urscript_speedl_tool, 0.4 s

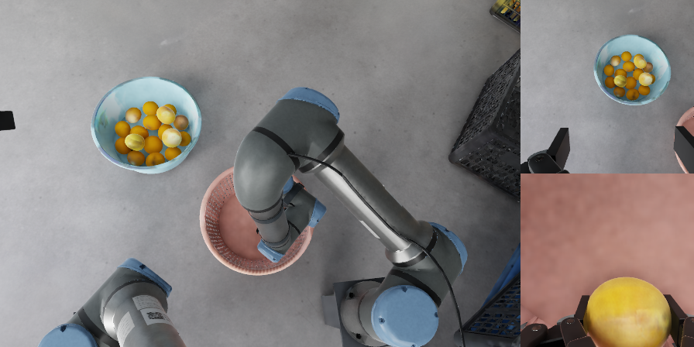R 104 1292 313, 0 100 0, -66 0 75, 63. L -416 545 263, -5 88 48, 100 1 10, 88. Camera 1323, 5 95 32, 100 -5 0

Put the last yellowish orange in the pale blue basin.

speedl(in_tool([-0.001, 0.000, -0.178, 0.00, 0.00, 0.00]), a=5) # right
rq_move(191) # right
speedl(in_tool([0.000, 0.000, 0.000, 0.00, 0.00, 0.00]), a=5) # left
rq_move(0) # left
